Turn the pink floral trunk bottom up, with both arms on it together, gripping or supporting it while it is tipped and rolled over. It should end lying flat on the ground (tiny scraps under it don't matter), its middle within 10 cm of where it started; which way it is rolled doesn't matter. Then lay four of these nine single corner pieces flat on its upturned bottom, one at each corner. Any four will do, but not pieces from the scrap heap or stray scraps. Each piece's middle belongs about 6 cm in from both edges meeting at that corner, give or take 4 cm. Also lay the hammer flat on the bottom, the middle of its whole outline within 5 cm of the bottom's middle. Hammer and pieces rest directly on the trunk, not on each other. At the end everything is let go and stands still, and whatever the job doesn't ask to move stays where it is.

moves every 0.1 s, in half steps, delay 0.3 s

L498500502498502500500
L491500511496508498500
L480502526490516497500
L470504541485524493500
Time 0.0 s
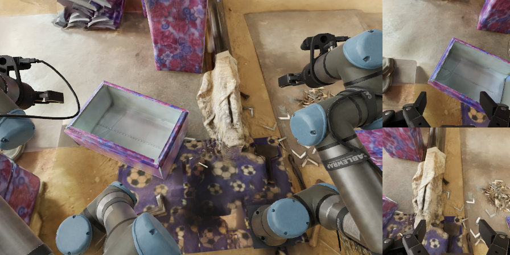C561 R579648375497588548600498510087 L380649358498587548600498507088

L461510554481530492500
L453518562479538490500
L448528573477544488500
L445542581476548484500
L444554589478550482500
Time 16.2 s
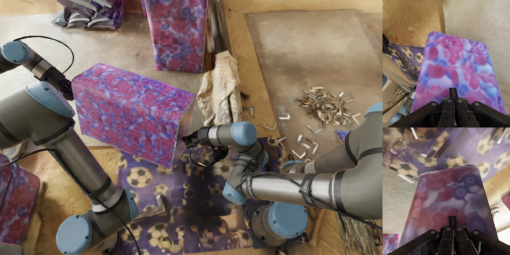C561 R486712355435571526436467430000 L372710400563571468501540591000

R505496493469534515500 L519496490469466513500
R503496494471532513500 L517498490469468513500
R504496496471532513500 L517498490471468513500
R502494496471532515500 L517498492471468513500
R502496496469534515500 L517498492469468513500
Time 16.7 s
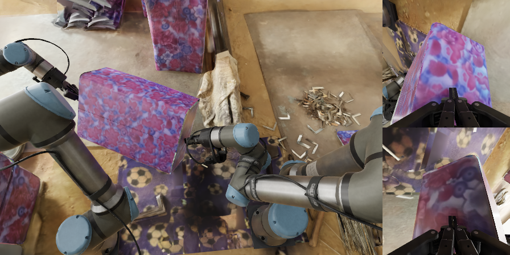C561 R488713354435571526425445463000 L375709399563571468469560574000

R502494496471534515500 L518498494469468513500
R502494496471532513500 L518498494469468513500
R500496496471532513500 L516500495469468513500
R500500498469532515500 L514502495469468513500
R498508500469532515500 L512512497469468513500
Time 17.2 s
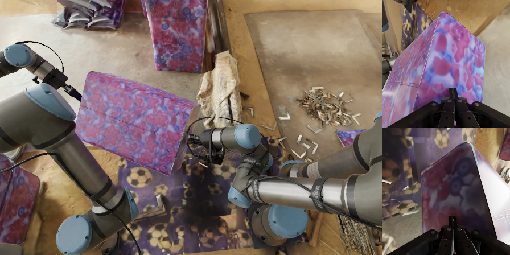C561 R489713353435571526425434494000 L376709398563571468448569551000

R498520500469532515500 L512522497469466513500
R498526500471532513500 L508530499469466513500
R498528500471534513500 L508534499469468513500
R498526500471534513500 L506532499469468513500
R498528498469534515500 L506532497469468513500
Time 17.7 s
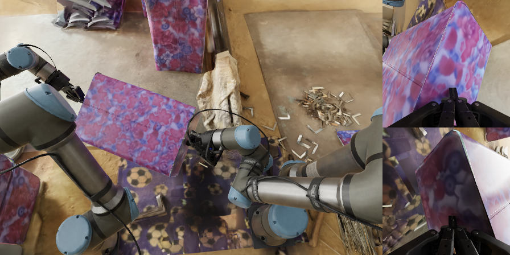C561 R489716352435571526435430530000 L378712397563571468430570518000

R498526498469532515500 L506534497469468513500
R498526500469532515500 L506534497469468513500
R498514502481520510500 L506522497479480508500
R498514500487516507500 L506520497482484506500
R498514500489514507500 L506522497486486505500
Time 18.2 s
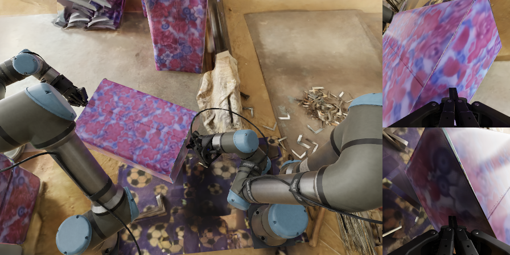C561 R490723352435571526454436561000 L377719397563571469423561483000

R498516500486514505500 L506522497486486505500
R498514500492508503500 L506520497492492503500
R496512500 L506520497
R496514500 L506522497
R498514500 L506520497
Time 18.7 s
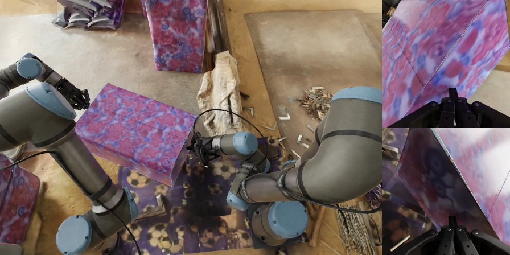C561 R490727352435571526466442574000 L377723397563571469423553466000

R498510500 L506516497
R498510500 L504516498
R498506500 L504512498
R498506498 L504512498
R500506498 L504512500
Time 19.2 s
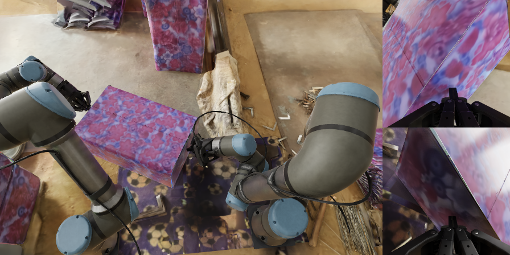C561 R490731352435571526467442575000 L377727397563571469423553465000

R500506498 L504512500
R500508500 L504510500
R502510500 L504510498
R502508500 L504508498
R502506498 L502508498
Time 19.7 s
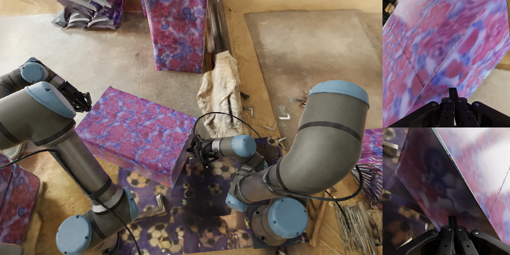C561 R490732352435571526467442574000 L377729398563571469423553465000

R502506498 L502510500
R504506498 L500508500
R506504497 L498506500
R508502497 L496502502
R508500497 L494502503
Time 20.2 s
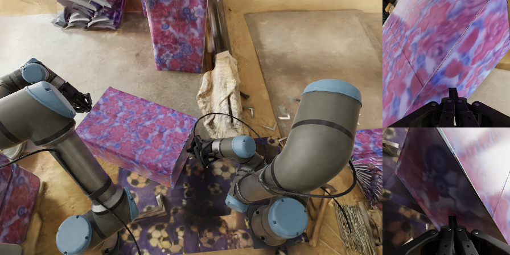C561 R490733352434571526467442574000 L377730397563571469423553464000

R508500497 L494502503
R508500497 L494504501
R508502497 L494504503
R506500497 L494502503
R506500497 L494502503
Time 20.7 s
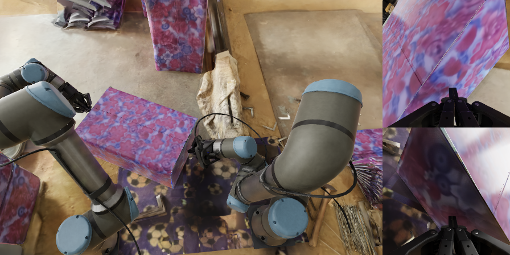C561 R491734352435571526467442575000 L376730398563571468423553464000

R506500497 L494502503
R506502497 L496504500
R504502498
hold
hold
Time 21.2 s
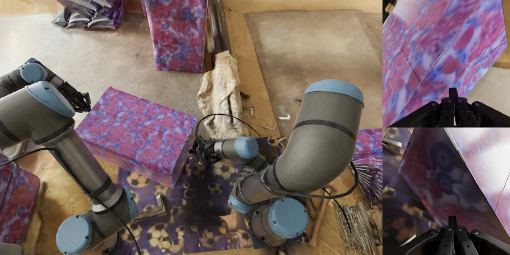C561 R492734351435571526467442575000 L375730398563571468423553464000

hold
L500482504502502502500
L502424518509506511500
L509336529518510522500
L525248530529512536500
L551182509538512543500
L542278498527508530500
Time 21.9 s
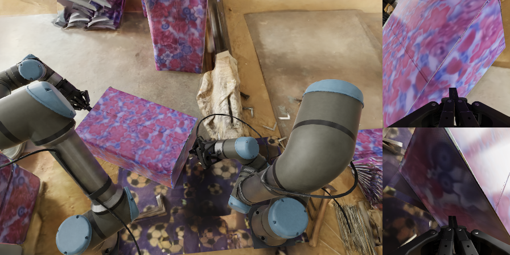C561 R492734351435571526467442575000 L375723400560574469420551468000

L559256469531508531500
L584212426537508537500
L576246431535506531500
L587260396535506529500
L599254353539506531500
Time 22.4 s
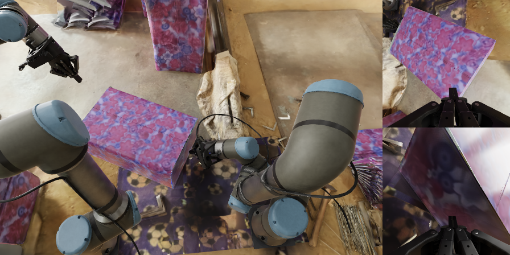C561 R492734351435571526467442575000 L385665399535592486407533485000

L589282368537504527500
L580324356534502521500
L576346345532502519500
L568364363528502518500
L547412391519500510500
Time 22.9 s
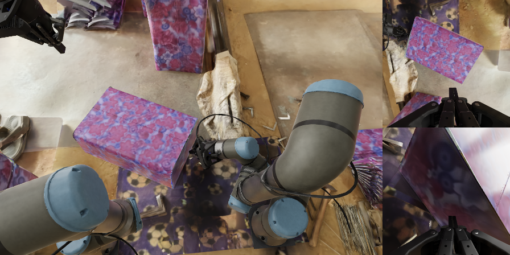C561 R492734351435571526467442575000 L405610373512598513401513496000

L530448429513500507500
L525456440510500505500
L507490485
hold
hold
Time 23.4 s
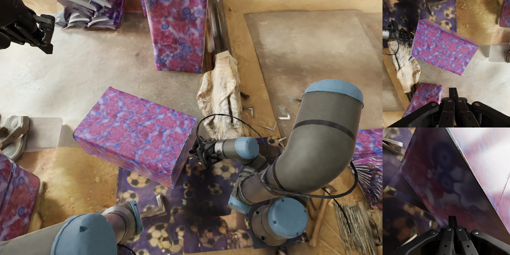C561 R492734351435571526467442575000 L418586347502595530400503498000

hold
R502496502
R511488507502502498500
R524476516502504496500
R536466521503506494500
R546460522503508492500
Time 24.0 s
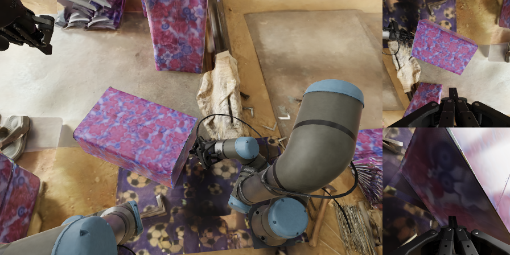C561 R493734351435571526467442575000 L418585346502595531400503498000

R550458518503508492500
R550460516501508492500
R543468512501506494500
R529478507502504496500
R512488505
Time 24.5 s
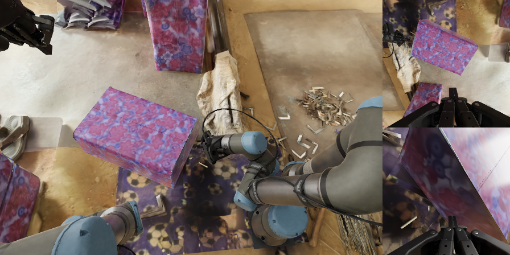C561 R502727355441575530467443575000 L418585346502595531400503498000

R502496502
hold
hold
hold
hold
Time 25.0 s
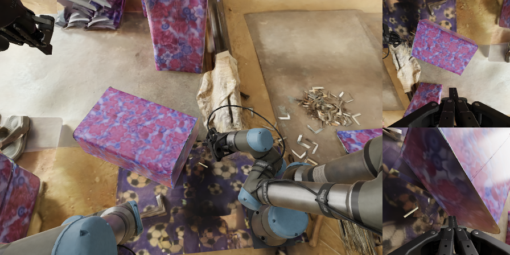C561 R507723356444576532467444576000 L418585346502595531400503498000

R503498506502502498500
R512498523501504494500
R526496546501508490500
R545494572501512486500
R564494591500514480500
R588490605498516476500
R615486614496518472500
R641480616494522472500
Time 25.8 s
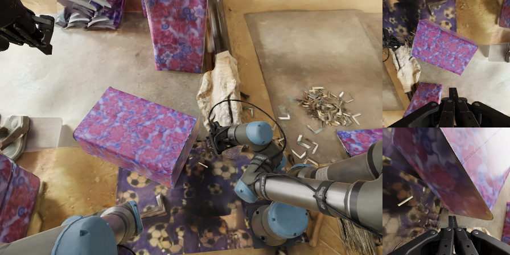C561 R513723365451580536467446577000 L418585346502595531400503498000

R666476610489522471500
R691468597485522471500
R712462579482522474500
R728456556480522476500
R738450529476520480500
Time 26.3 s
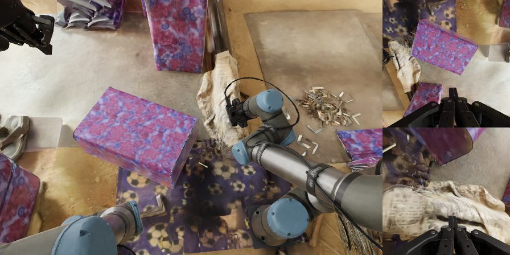C561 R544719391476590537469457585000 L418585346502595531400503498000

R739446501474518484500
R731444475473518488500
R715444453475518492500
R695446436476516496500
R670448427478514498500
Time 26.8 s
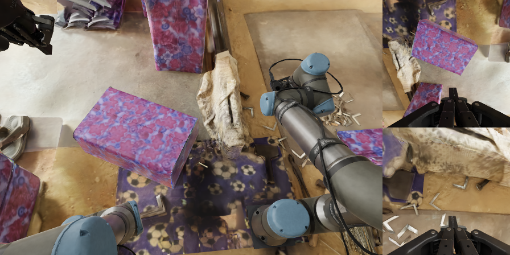C561 R596708399497598522478478595000 L418585346502595531400503498000

R642452425480512502500
R612460432484510501500
R581470445490508503500
R545482466494504501500
R521492484
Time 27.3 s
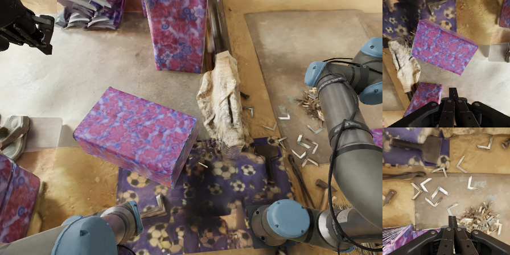C561 R637696384501600504489496599000 L418585346502595531400503498000

R504496498
hold
hold
hold
hold
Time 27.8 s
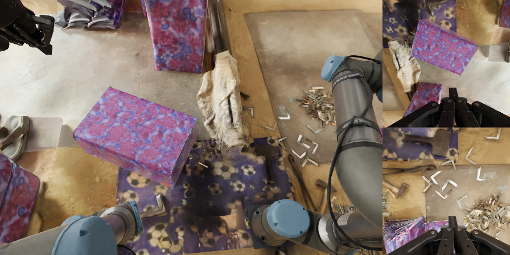C561 R645693378500600500492500600000 L418585346502595531400503498000

R500512504500502500500
R499544510500508500500
R496590518500518500500
R490630519500526502500
R485660513500534502500
R478674502500536502500
R473680488498538500500
R468670475498538500500
R467654463500536500500
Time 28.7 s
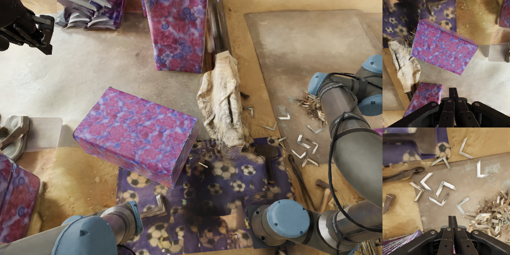C561 R644718381500600501510499599000 L418585346502595531400503498000

R470626458500532500500
R477594462500524500500
R484556473498516500500
R491526487500506500500
R496506496
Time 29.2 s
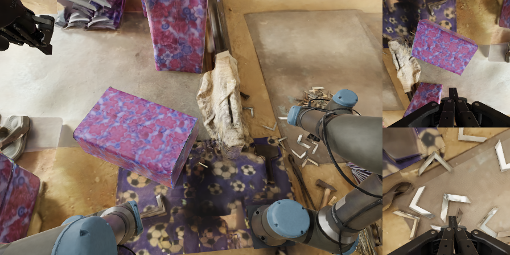C561 R637753375500600500537500593000 L418585346502595531400503498000

hold
hold
hold
R500510500498500500535
R500520500498500500535
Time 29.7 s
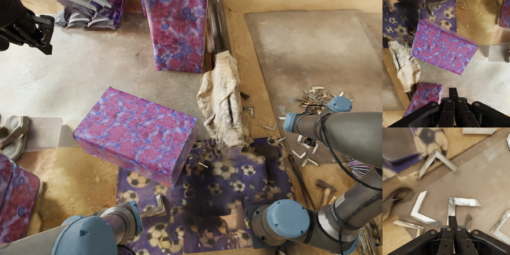C561 R636758373500600500542500591000 L418585346502595531400503498000

R500526502498500500533
R500524502500500500521
R500518500500500500508
R500514500
R500512500
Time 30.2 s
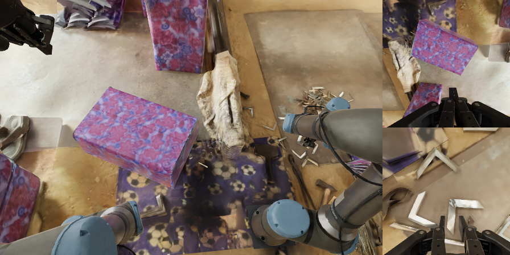C561 R636761373500600499541501591030 L418585346502595531400503498000

R500512498
R500510498
R500506498
R500504500
R500504500
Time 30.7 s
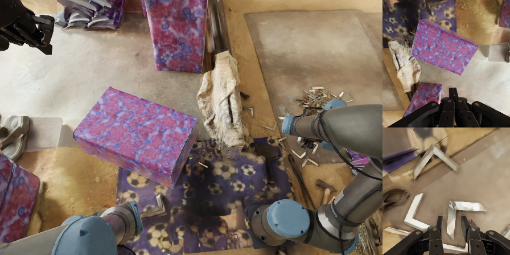C561 R636764373500600499541500591034 L418585346502595531400503498000

hold
R500504500500500500465
R500502500500500500465
R500502500500500500467
R500500500500500500483
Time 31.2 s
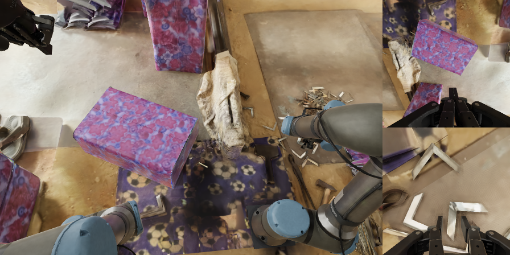C561 R636765373500600499541501591034 L418585346502595531400503498000

R500496498500500500488
R500492498500500500488
R500482498500500500488
R500476498498500500491
R502470502500500500493
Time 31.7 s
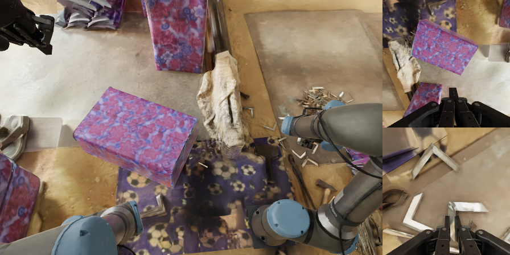C561 R636764373500600500541500591008 L418585346502595531400503498000

R502470504500500500494
R502480502502500500494
R500490502
hold
hold
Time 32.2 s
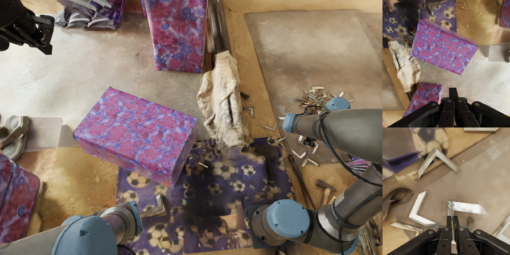C561 R636759373500600499541501591006 L418585346502595531400503498000

hold
R500510500
R500520500
R500520498
R500518498
R500518498
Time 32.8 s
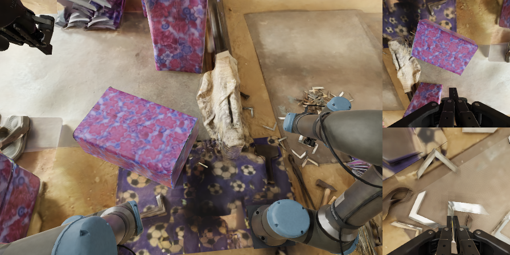C561 R636760373500600500541500591006 L418585346502595531400503498000

R500520498
R500514498498500500529
R500508498498500500529
R500506498498500500529
R500504500500500500517
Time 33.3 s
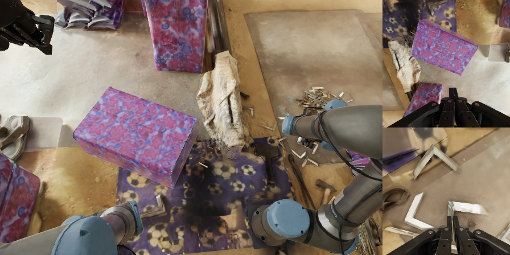C561 R636763373500600500541500591005 L418585346502595531400503498000

R500504500500500500505
R500504500
R500504498
R500504500
hold
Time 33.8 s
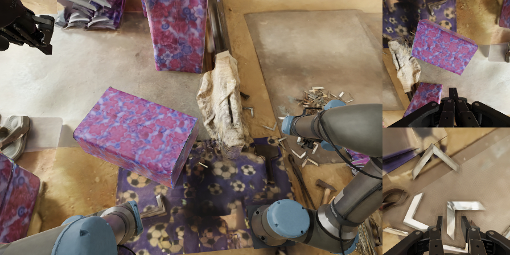C561 R636764373500600499541501591034 L418585346502595531400503498000

R500504500
R500502500500500500465
R500504500500500500465
R500502500500500500466
R500502500500500500483
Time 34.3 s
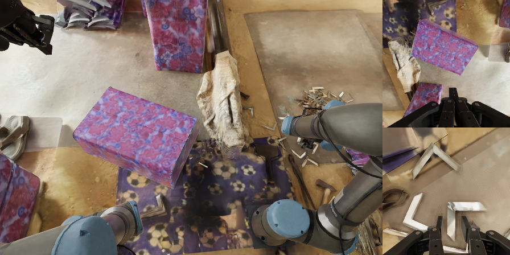C561 R636765373500600499541501591034 L418585346502595531400503498000

R500496500500500500487
R500490500500500500487
R500482500500500500487
R500474502
R502470504
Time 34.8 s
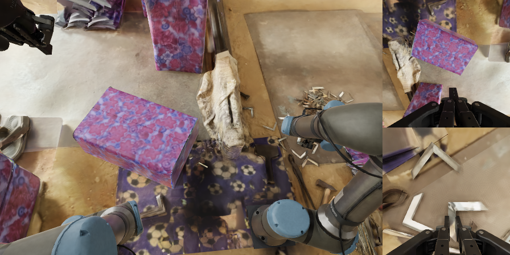C561 R636765373500600499541501591012 L418585346502595531400503498000

R502470502
R500480502
R500490502
R500498504
hold
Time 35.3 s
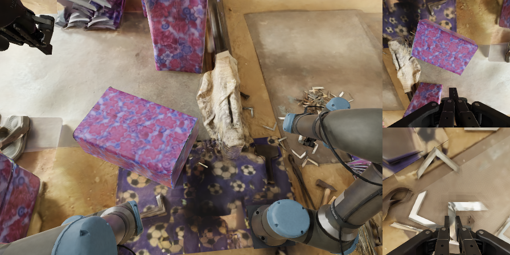C561 R636760372500600499541501591012 L418585346502595531400503498000

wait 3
R490492519
R456468570500496500490
R402434637500492500490
R338398687502486502490
R279368700502484502490
R342406625502488502490
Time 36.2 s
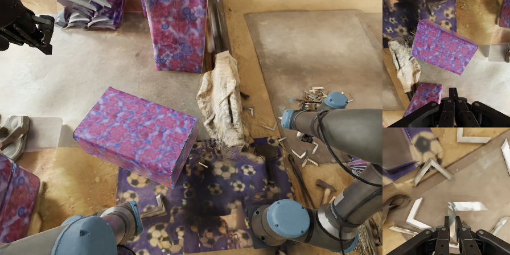C561 R631756380500600499540501592012 L418585346502595531400503498000

R321396604500488502490
R291380587500488502490
R312392579502490502490
R335406541500492500490
R351414523500492500490
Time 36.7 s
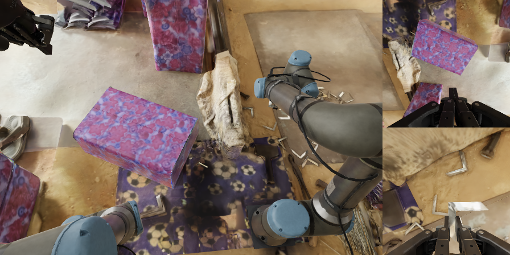C561 R584728418499600500529501596012 L418585346502595531400503498000

R347410522500490502490
R434460504
R486490499
hold
hold
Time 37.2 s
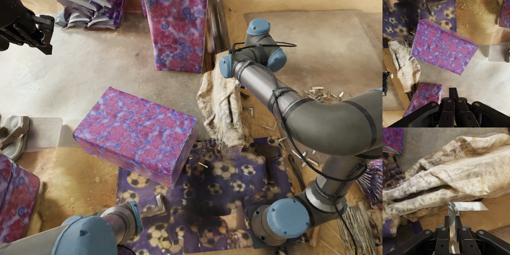C561 R553711424498600500523501597012 L418585346502595531400503498000

hold
R484498503
R437494516500498500490
R366488528500494500490
R292486533500490500490
R231484520498488502490
R178486495498486502490
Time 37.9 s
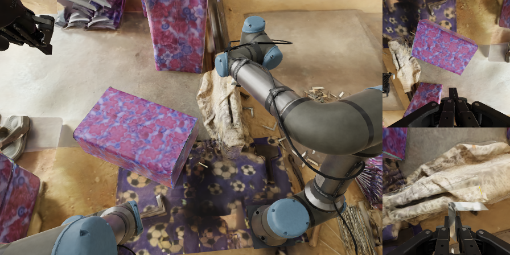C561 R542709426498600500522501598012 L418585346502595531400503498000

R286494485498490500490
R267496459498488500490
R226498422498486500490
R255498430498488500490
R268504400498490500490
